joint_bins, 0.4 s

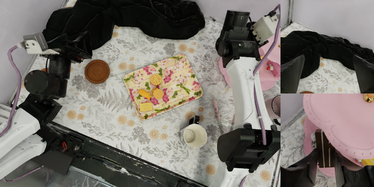R joints 16 137 126 -37 53 40, 583 -251 157, 62 -64 -45, -71 -70 2, 28. L joints -14 56 24 38 -27 -21, 351 299 258, 96 26 10, 20 -90 39, 86. Camera 153 2 765, 19 8 -98, 36 -93 0

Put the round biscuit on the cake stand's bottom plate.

140 114 119 112 135 142 169 128 128 128 128 128 128 255
